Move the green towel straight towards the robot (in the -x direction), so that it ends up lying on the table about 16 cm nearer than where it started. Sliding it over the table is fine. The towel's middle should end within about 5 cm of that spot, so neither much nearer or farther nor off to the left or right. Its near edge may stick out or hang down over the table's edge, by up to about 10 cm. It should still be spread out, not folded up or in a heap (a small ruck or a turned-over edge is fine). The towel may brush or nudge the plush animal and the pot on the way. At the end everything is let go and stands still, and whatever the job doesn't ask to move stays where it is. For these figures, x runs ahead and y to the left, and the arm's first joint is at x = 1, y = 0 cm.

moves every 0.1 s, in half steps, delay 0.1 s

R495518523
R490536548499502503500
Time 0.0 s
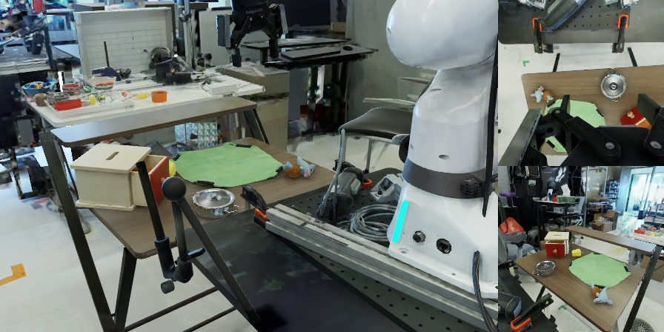C522 R504546494511599502417511445089e573436412

R484562585499502504500
R479582614499502504500
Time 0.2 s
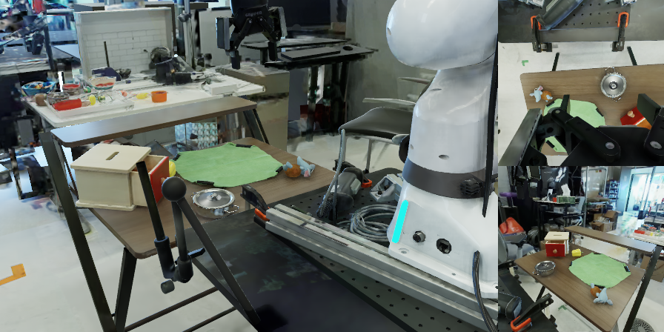C522 R504549496510599502417510445089e572436414

R475596632499500504500
R471604638497500503500
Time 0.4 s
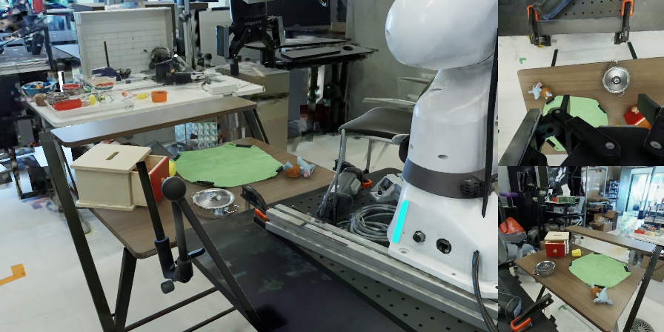C522 R503554503508600502416508447089e569436421

R469608639497500503500
R467610637497498503500
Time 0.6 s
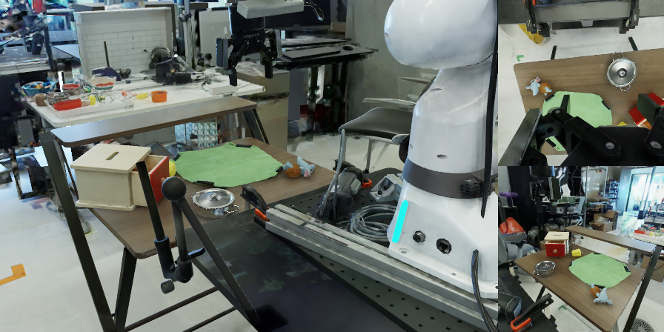C522 R502562512507600502415507447089e564438430

R466612636499498504500
R467612633
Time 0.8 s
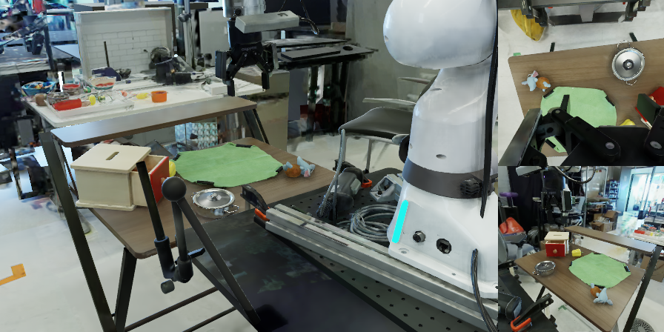C522 R500570520506600501415505448089e559441441

R468616630499498504500
R469618628
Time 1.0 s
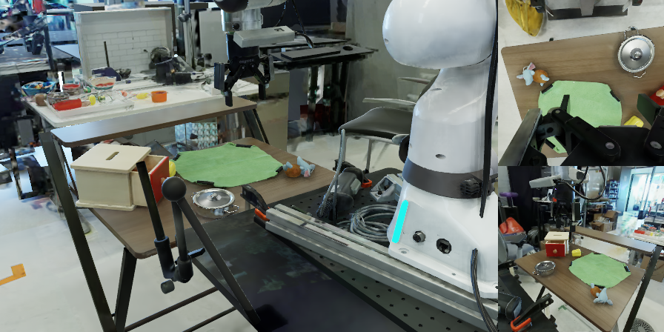C522 R498578528505600500415504448089e555446450

R471622625499500504500
R472626623502500506500
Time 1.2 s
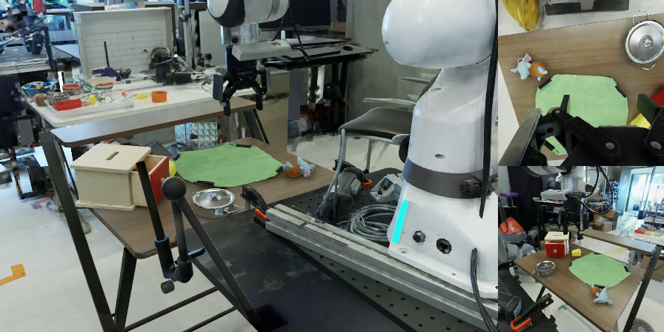C522 R496587536503600499415503448089e551452459

R474632616
R473636609502498506500
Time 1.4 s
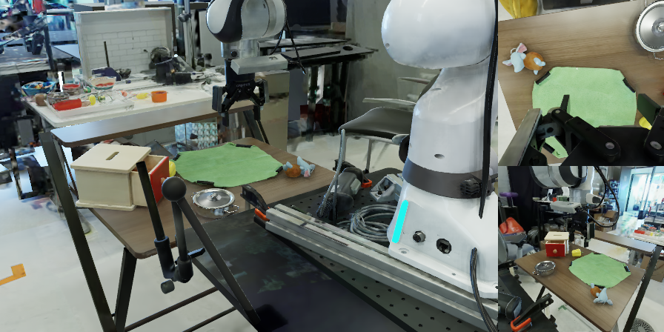C522 R495596543502600499414501449089e548459467

R476626594
R479616584
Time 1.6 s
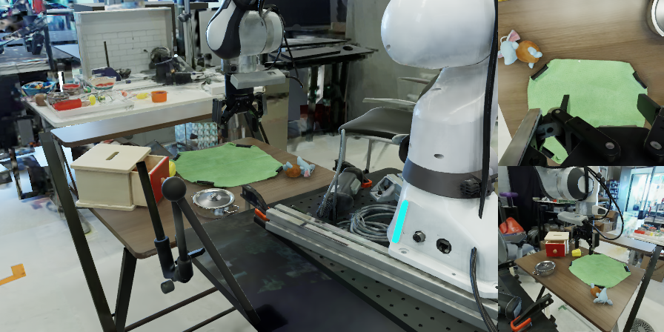C522 R494606549501600499414500449089e546467473

R482592568
R485570554
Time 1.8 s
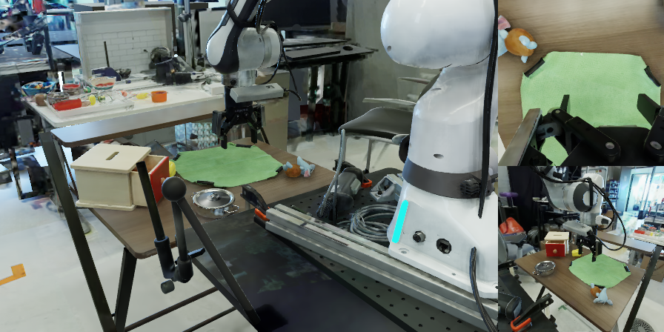C522 R493615553500600498414499449089e544475478

R488540543
R493516532
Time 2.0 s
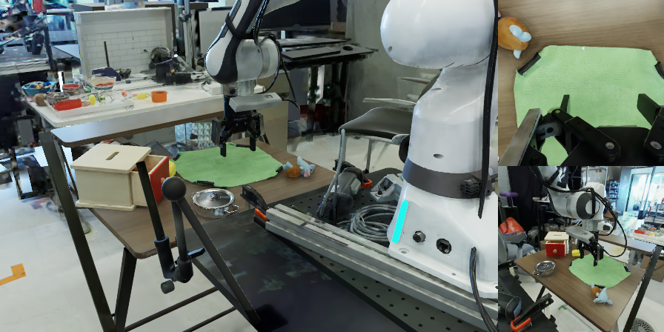C522 R492620556500600498414499449089e542480481

R495502527
R497496522
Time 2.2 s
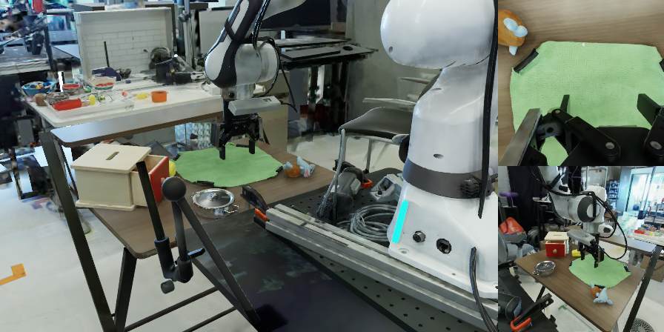C522 R492622557500600498414499449089e542482482

R500496519
R501496515
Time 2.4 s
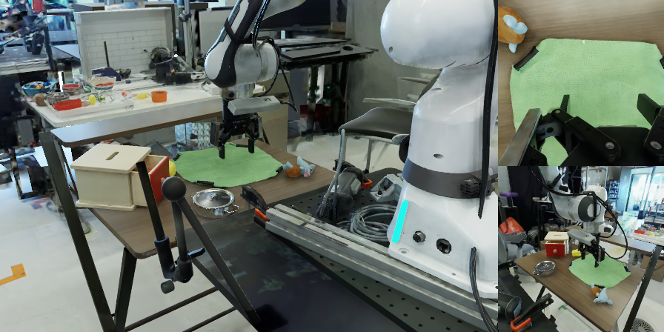C522 R491622558500600499414499449089e542482482

R502498512
R501500508
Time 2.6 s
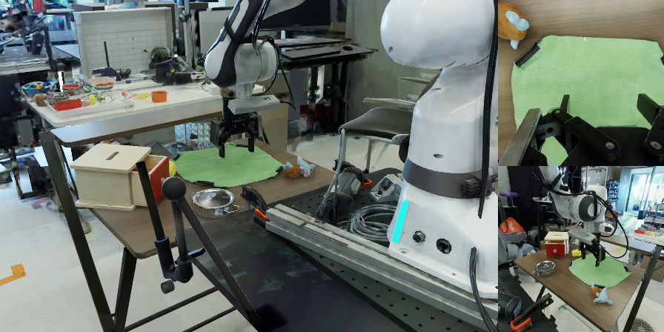C522 R491621559500600500414499449089e542482482

R501502504
hold
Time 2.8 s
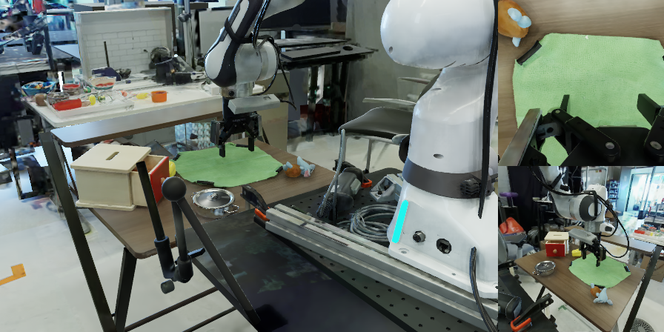C522 R491621559500600500414500448089e542482482

hold
hold
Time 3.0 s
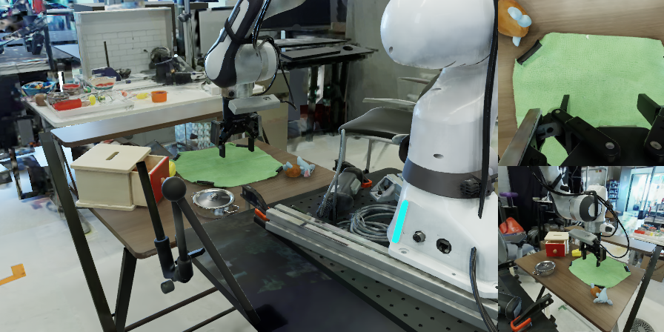C522 R491621559500600500415500448089e542483483

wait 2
R500522500
R500544500
R500562500
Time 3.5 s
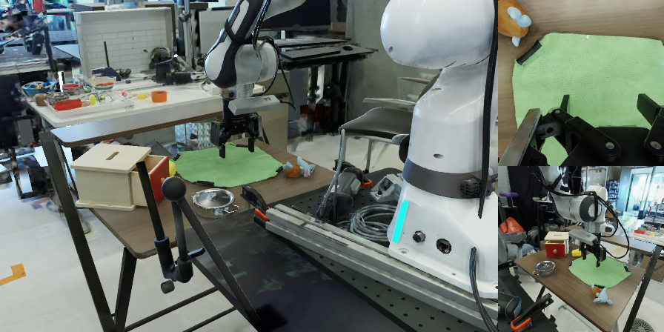C522 R492622559500600500415500448089e542483483

R499572503
R496564506
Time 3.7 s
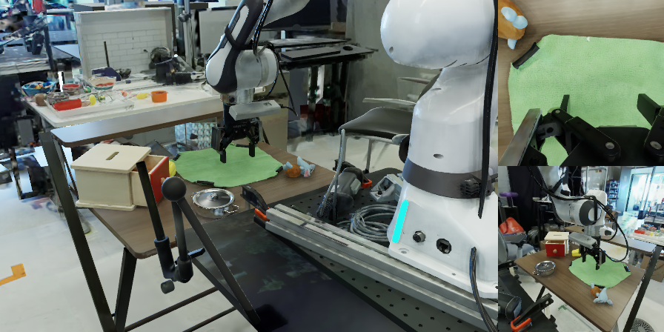C522 R492627559500600499415500448089e541486484

R494550506
R493532509
